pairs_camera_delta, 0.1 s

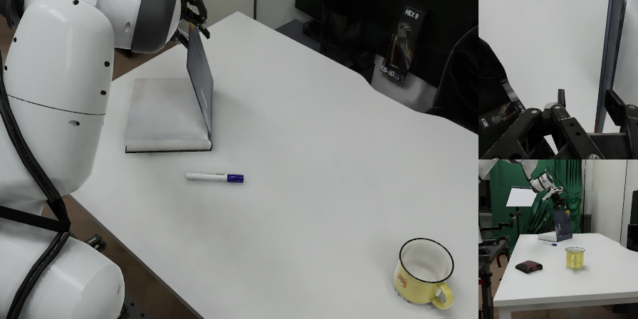R -94 -267 1232, 56 56 61, -82 42 38, 45. Camera 938, 0 -69 -72

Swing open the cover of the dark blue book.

position x=+76 y=+3 z=+0 rotation rx=-0.1 ry=-7.8 rz=+7.4 grip=+1
